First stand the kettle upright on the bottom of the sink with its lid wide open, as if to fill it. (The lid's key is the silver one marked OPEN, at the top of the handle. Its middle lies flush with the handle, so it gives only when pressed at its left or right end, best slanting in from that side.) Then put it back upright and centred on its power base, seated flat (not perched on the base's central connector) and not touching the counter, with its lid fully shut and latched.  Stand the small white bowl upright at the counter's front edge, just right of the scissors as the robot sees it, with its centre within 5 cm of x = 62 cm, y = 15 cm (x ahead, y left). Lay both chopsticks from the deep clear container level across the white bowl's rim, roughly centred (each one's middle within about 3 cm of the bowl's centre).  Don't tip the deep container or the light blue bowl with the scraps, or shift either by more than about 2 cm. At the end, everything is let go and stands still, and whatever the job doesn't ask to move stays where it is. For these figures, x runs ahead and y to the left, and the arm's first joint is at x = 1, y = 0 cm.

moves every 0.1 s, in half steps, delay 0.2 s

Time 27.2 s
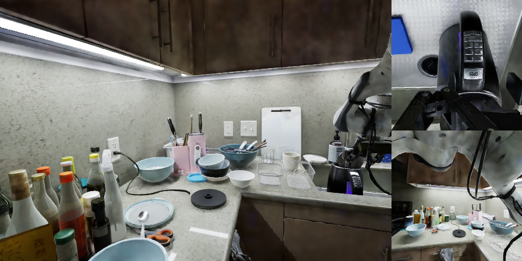C509 R680586456510593535405498532067e627474342

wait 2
R501508506
R506516513497498499500
R510544527497498499508
R514570538497498499508
R517588542498498501505
R518596543
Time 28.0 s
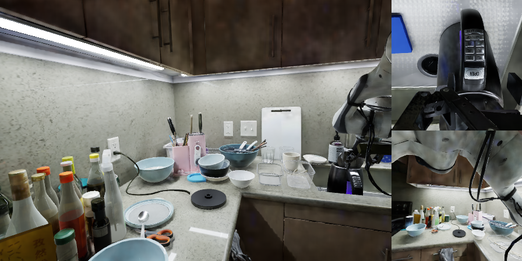C509 R681589458511593534405499532075e627477345

R515584540
R515566535
R510548531
R508534528
R506520520
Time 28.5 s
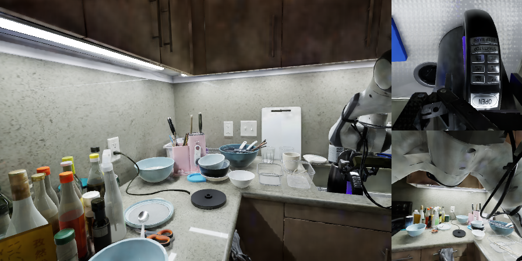C509 R683605463511594533405500532073e629488352

R504510514
R503502508
R501498506
R500498504
hold
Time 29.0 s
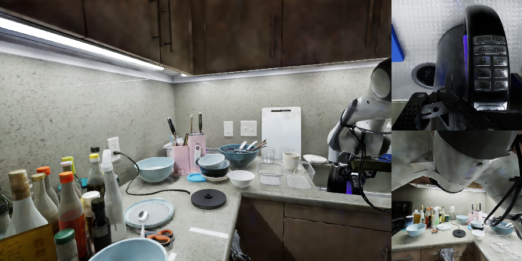C509 R684607466511594533405500532073e631491354

hold
hold
hold
hold
hold
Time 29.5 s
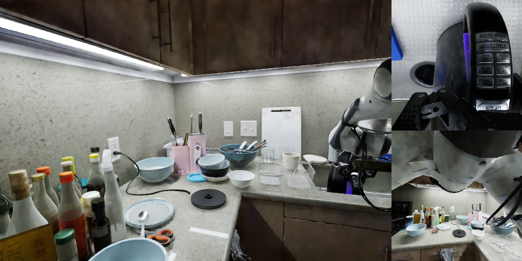C509 R684607466510594534405499531073e632491354

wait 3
R499500498499500498460
R499500498499500498460
R499500498499500498460
R499500498499500498460
R499500498500500500460
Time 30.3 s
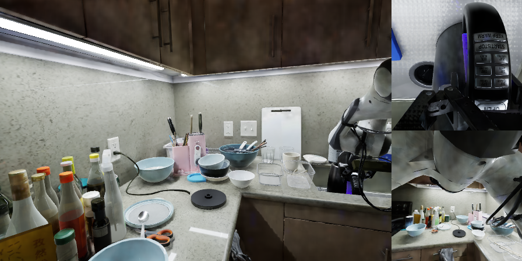C509 R684607466510594534405499531051e632491354

R499500498500500500460
R499500498500500500460
R499500498500500500460
hold
hold
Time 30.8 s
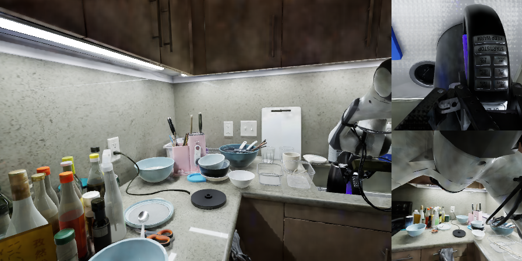C509 R684607466510593534405499531041e631490354

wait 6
R499492498
R499482498
R499454498
R499426498
R498378497
R499332498
R500284500504502500490
R502254499506502499490
R502244492506504499490
R501248487
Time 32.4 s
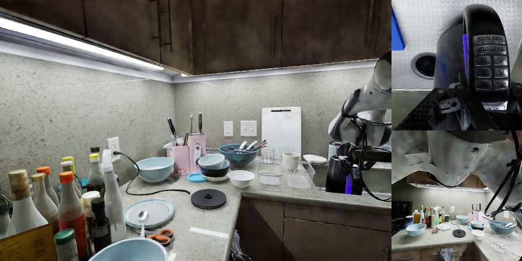C509 R683590468510593534404499529041e629484349

R499256484
R499262484
R486268485503500498490
R473270486505498497490
R442290482505492497490
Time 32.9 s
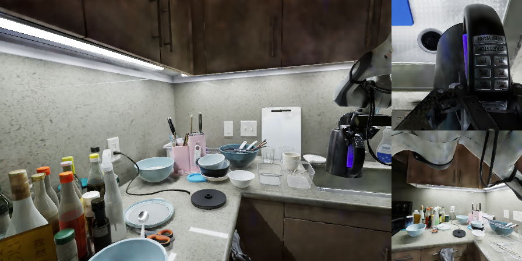C509 R682555466508593535404498528041e627470338

R416308475505488497490
R382344465504482495490
R359374456504478495490
R341408446503474498490
R334432439503472498490
